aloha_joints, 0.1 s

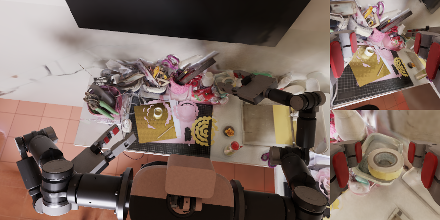R joints -51 80 -101 86 -143 83 -29, 605 -220 163, 54 46 -71, 68 -73 5, 90. L joints -123 -47 77 115 -86 109 -154, 258 252 230, 79 -56 -24, -36 -75 55, 106. Camera 6 58 1296, 33 2 -94, 11 -99 1
[-2.154, -0.826, 1.342, 2.011, -1.508, 1.909, -2.689, 1.00, -0.887, 1.404, -1.756, 1.509, -2.494, 1.444, -0.512, 0.85]

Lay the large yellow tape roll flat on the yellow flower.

[-2.158, -0.824, 1.344, 2.008, -1.509, 1.912, -2.692, 1.00, -0.896, 1.405, -1.755, 1.528, -2.507, 1.439, -0.497, 0.85]
